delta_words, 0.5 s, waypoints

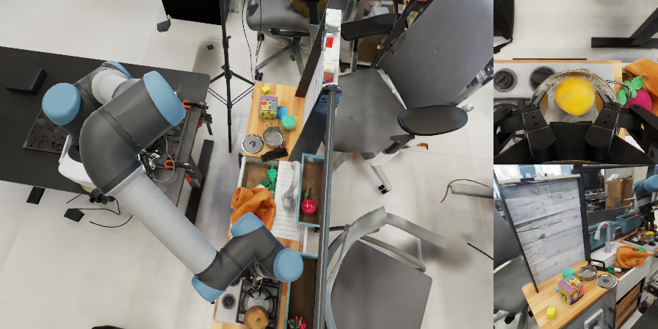R -3 960 23, -37 93 5, 14 0 99, 59. Camera 1190, 0 93 36, 100 0 0

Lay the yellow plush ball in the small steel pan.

R left 1 down 44 away 4 tipaway 0
